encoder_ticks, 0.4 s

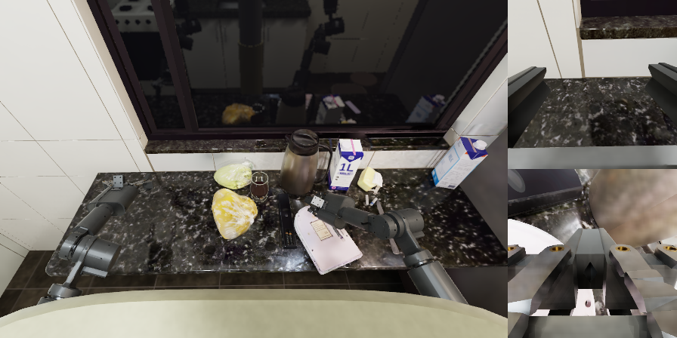R joints -84 78 75 -93 22 49 -56, 622 -202 54, 68 29 -68, 72 -46 52, 0. L joints -80 -94 105 -109 30 37 -26, 651 403 161, 91 3 -40, 3 -100 0, 78. Torso joints 244. Base. Camera 118 -2 795, 67 0 -75, 0 -100 0
1096,2932,2906,990,2294,2606,1411,0,1139,983,3246,812,2390,2466,1753,78,244,0,0,2048

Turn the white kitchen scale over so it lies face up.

1064,2909,2913,946,2303,2611,1419,0,1139,983,3246,812,2390,2466,1753,78,244,0,0,2048
